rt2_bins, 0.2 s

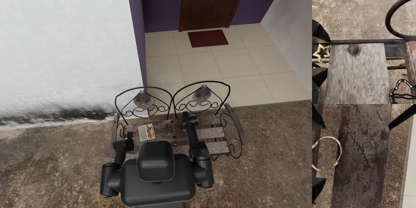R 421 -319 19, 12 2 -99, 12 -99 0, 80. L 277 280 -9, 5 33 -94, -4 -94 -33, 45. Camera -14 -9 1477, 45 -3 -89, -10 -100 -2

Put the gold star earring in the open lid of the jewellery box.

0 128 128 128 128 128 128 36 128 127 121 128 128 128 131
